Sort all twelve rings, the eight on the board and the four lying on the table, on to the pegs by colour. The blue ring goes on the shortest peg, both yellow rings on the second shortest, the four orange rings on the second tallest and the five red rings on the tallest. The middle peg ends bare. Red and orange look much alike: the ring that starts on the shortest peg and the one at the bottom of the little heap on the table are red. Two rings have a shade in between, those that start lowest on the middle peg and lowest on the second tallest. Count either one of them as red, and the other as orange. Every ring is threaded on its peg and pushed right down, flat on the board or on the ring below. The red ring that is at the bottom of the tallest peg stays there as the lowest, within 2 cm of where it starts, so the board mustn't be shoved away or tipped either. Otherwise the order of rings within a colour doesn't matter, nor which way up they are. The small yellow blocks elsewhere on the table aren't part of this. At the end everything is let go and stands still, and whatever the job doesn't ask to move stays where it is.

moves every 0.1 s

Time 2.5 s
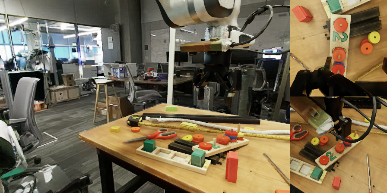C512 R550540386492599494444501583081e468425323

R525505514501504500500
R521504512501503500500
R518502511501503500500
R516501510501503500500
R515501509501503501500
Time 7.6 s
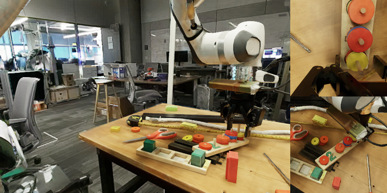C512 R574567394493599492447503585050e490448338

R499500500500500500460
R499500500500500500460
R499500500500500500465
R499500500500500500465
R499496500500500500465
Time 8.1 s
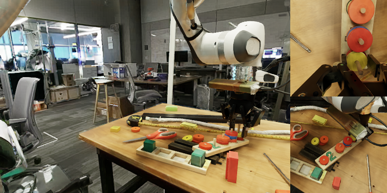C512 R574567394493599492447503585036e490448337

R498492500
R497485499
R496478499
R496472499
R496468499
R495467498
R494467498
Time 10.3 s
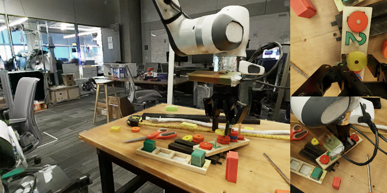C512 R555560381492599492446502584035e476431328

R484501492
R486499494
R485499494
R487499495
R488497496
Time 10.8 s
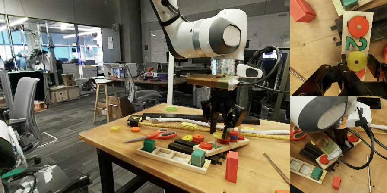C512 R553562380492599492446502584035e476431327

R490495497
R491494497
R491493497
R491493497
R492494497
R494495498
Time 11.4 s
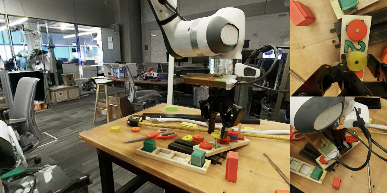C512 R551561379492599492446502584035e474430327

R496497498
hold
hold
R502502500
R502502501
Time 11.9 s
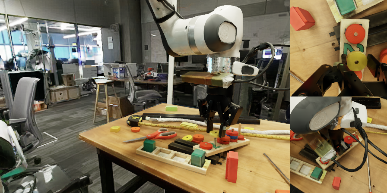C512 R550560379493599492447503585035e473429326

R503502501
R503502501
R503502501
R502502501
R502502501
R502502501
R502502501
R502502501
R502502502
R502501502
R502500502
hold
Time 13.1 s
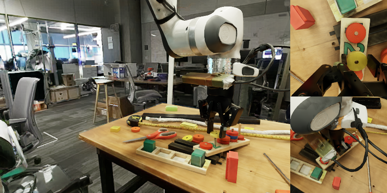C512 R550561379493599492447503585035e474429326

hold
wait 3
R498501499
R497503499
R497503499
R497502499
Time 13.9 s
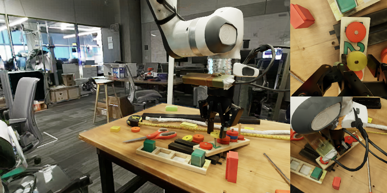C512 R550561379493599492447503585035e474429326

R498501499
R498501499
hold
hold
hold
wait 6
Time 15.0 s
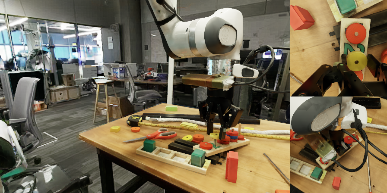C512 R550561379492599492447503585035e474429327

R499499500
R499499499
R498499499
R498499499
R498498499
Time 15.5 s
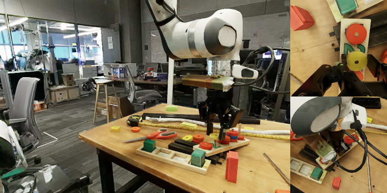C512 R550562379493599492447503585035e474429327

R499498499
R499497500
R499497500
R499497500
R499498500
R499498499
R498499499
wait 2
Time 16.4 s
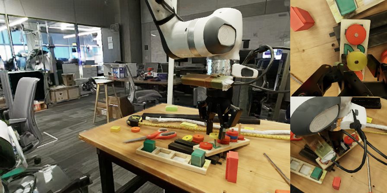C512 R550561379493599492447503585035e474429326

hold
R499501500
R499501500
R498502499
R499502499
R499502500
R500502500
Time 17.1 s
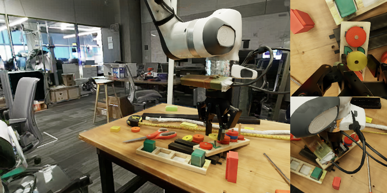C512 R549562378493599492447503585035e473429326

R500503500
R501504500
R501504500
R500507500
R500510500
R500512500
R500514499
R499516499
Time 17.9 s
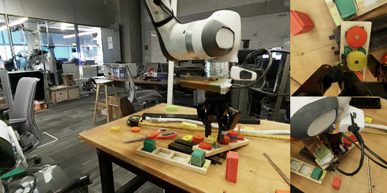C512 R548563378493599492447503585035e473429326

R501515500
R502513501
R503511502
R504509502
R504508503
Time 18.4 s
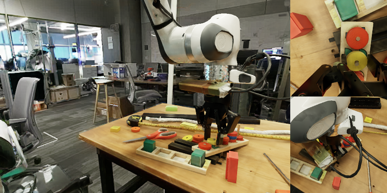C512 R548565377493599492447503585035e474429327

R504507503
R504505503
R504502503
R504500503
R502500502
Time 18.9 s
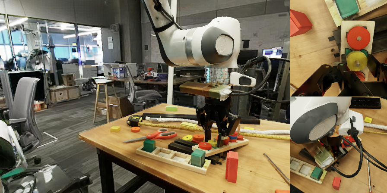C512 R548567378493599492447503585035e475430327

hold
hold
hold
hold
R499500499500501500524
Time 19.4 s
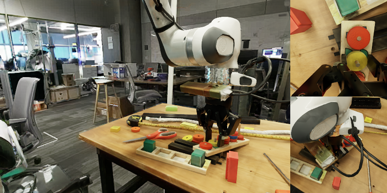C512 R549567378493599492447503585035e475431328

R499499499500501500524
R499499499500501500524
R499498499500501500518
R497492498500501500509
R495485497
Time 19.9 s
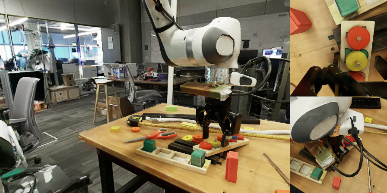C512 R549567378493599492448503585060e475430327

R489484493
R483484489
R479486486
R476489484500499501500
R478493485
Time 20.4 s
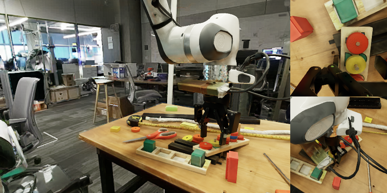C512 R546565376493599492448503585060e473429326

R480495487
R483498489
R485499490
R486500491
R488499492
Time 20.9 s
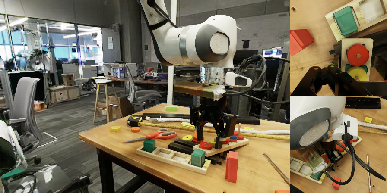C512 R543567374491599491448503585060e472428325

R490497494
R492495495
R493494496
R494493496
R494494496
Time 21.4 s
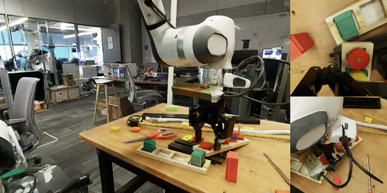C512 R541567373492599492448503585060e471427324

R495495497
R497497498
hold
hold
R502503501
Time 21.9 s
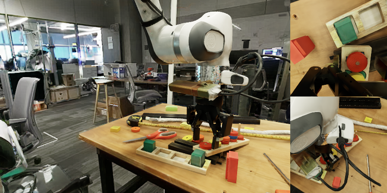C512 R540565372493599493447502585060e469425323

R502503501
R502503501
R502503501
R502503501
R502503501
R502503501
R502502502
R502502502
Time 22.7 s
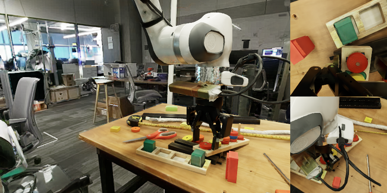C512 R540566372493599493447502585060e469426323

R502500502
R503500502
R502499502
hold
hold
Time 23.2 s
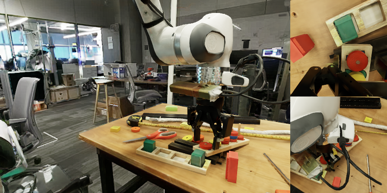C512 R541566372493599493447502585060e470426323

hold
hold
R499500499499500500460
R499500499499500500460
R499500499499500500460
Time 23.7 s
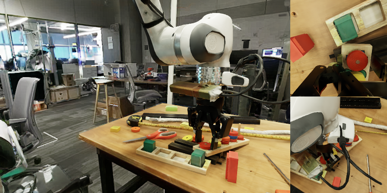C512 R541566372493599493447502585043e470426323

R499500499499500500460
R499500499499501500462
R500500498499501500465
R499495498499501500465
R498491497499501500465
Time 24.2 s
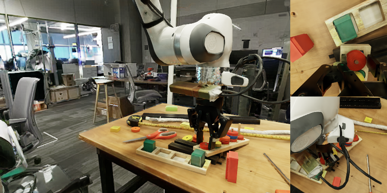C512 R540566373493599493447502585035e470426323

R498486498
R498480498
R500472499
R501464500
R511460506
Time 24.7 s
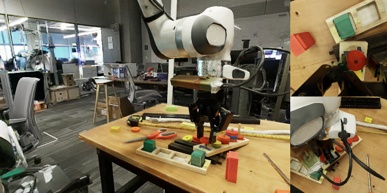C512 R541560373492599492447502584035e468425322

R521459513
R531467519
R537477523500500499490
R537487522
R540499523500500499490
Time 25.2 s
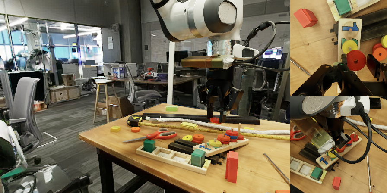C512 R551549381494600493447502585035e470426323

R543507525
R542510524500500499490
R541510524
R537509521500499499490
R533506519
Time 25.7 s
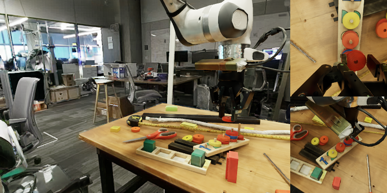C512 R563552389496600494447503585035e478433330

R529504515
R523503511
R519504508
R516505506
R514505504
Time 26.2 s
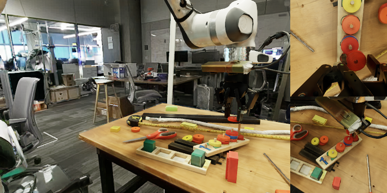C512 R570553393496600493447504585035e483438333

R513505504
R512505503
R511504502501499500490
R510504501
R509503500
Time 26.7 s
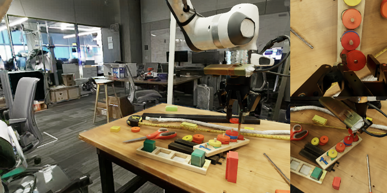C512 R572556394496600493447504585035e484441335

R507502499
R507500499
R506500499
R506499499
R505499499
R505499499
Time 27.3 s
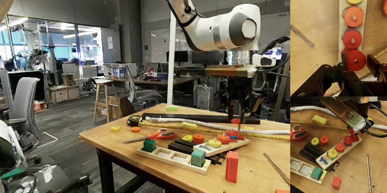C512 R573556394497600493446504584035e485442335

R503500500
hold
R499501502
R498500503
R498500502
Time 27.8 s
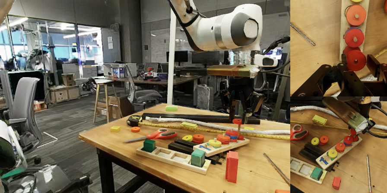C512 R574556394497600494446503584035e486442335

R498500501
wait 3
R500500500
hold
R501500500
R501501500
hold
R502501501
R502501501
R503501501
R503501501
R503502501
R503502502
R503502502
R503501502
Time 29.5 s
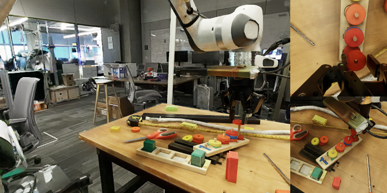C512 R574557394496600494446503584035e486443335

R503500502
R503500501
R502500501
hold
hold
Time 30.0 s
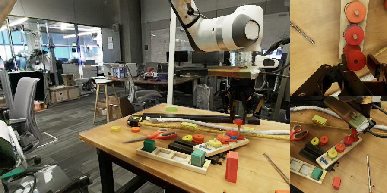C512 R575557395496600494446503584035e487443335

hold
R500500499
R500501499
R500501500
R501502500
R501502501
R501502501
R501502501
R501502501
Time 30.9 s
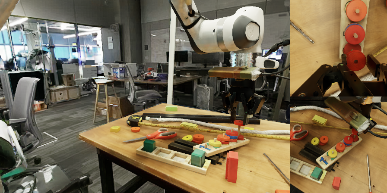C512 R576558395496600494446503584035e487444336

R501502500
R500502500
R500503500
R500503500
R500506499
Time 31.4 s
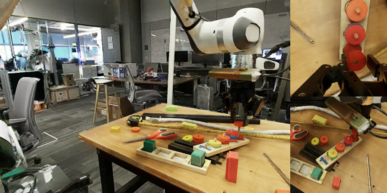C512 R576558395496600494446503584035e488444336

R500508499500500501490
R500507500
R500508500
R500509500499501501490
R500507500
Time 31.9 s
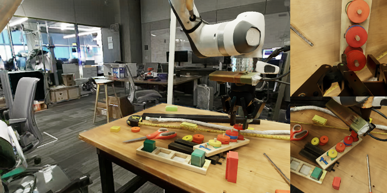C512 R575561395495600494446503584035e488446336

R500508501
R500508500
R500507500
R500507500
R500508500
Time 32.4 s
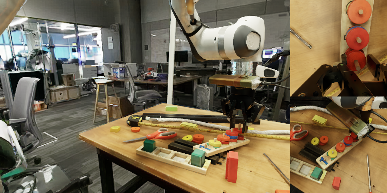C512 R575564394494600493446503584035e489447337

R500507501500501500490
R501508501
R501509501500501500490
R501508501
R501506501
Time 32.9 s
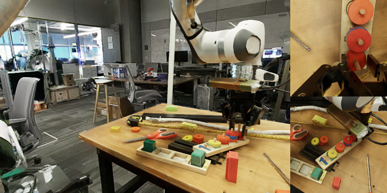C512 R574567394492599492446503584035e490448338

R502503501
R502501501
R502501501
R501501501
R501501502
R501501502
R501501502
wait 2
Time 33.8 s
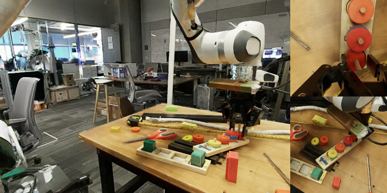C512 R575567394493599493446502584035e490449338

hold
R500501500500501500521
R500500499499501500521
R500500499499501500521
R500499499499501500515
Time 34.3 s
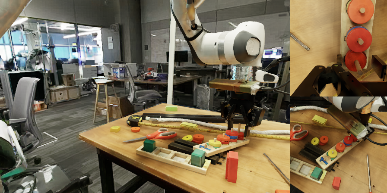C512 R575568394493599493447503585053e490449338

R500489500500501500506
R500479500
R492477495
R484477490
R477480485
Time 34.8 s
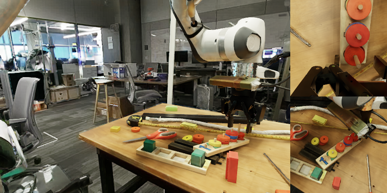C512 R576564395494600494447502585057e490448337

R475484484
R475490484
R478494486
R480497487
R482499488
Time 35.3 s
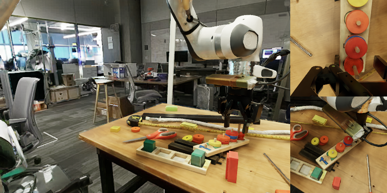C512 R571564392493599493447502585057e487444336

R483499488
R483498489
R485496490
R486494491
R488492492
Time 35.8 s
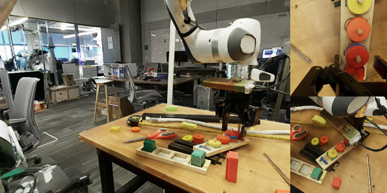C512 R569566391493599493448502585057e487443335

R490491493
R490491494
R491492494
R492493495
R494494496
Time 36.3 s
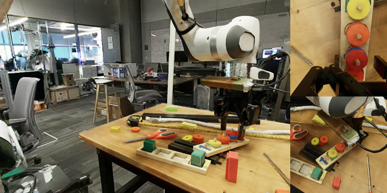C512 R567564389493599493448502585057e485441334

R496497498
hold
hold
R502502501
R503502500
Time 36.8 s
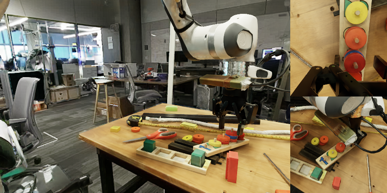C512 R566563389493599493447502585057e484440333

R504502500
R504502500
R503502500
R503502500
R503502501
R503502501
R502502501
R502502501
R502501501
R503500501
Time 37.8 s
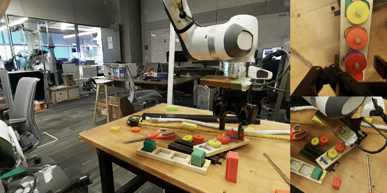C512 R566564389493599493448502585057e484440334

R502500501
hold
hold
hold
R500499500499500500460
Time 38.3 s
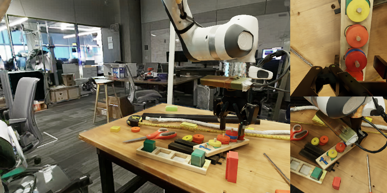C512 R567564389493600493447502585055e485440334

R500499500499500500460
R499500500499500500460
R499500499500500501460
R499500499500500501465
R499500499500500501465
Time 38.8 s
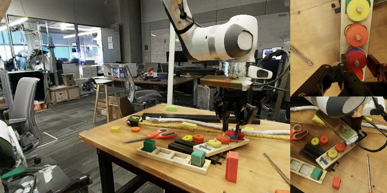C512 R567564389494600492447503585036e484440334

R498496498500500501465
R497492498
R496482498
R496472498
R498466500
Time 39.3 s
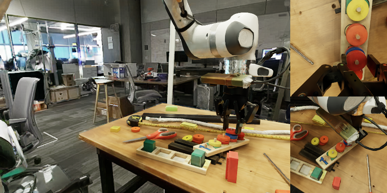C512 R567561389493599492447503585036e484440334

R501463502
R506470506501500499490
R509480508
R510489508501500498490
R507495506
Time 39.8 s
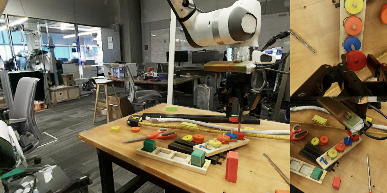C512 R570553392495600493447503585036e483439333

R507501505
R507505505
R507507505
R507507505
R507506505
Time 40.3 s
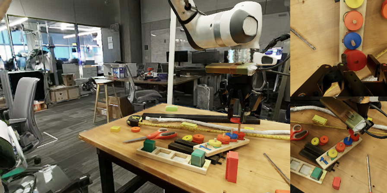C512 R572555393495600493447503585036e485441334

R506504504
R505503503
R503501502
R502500501
hold
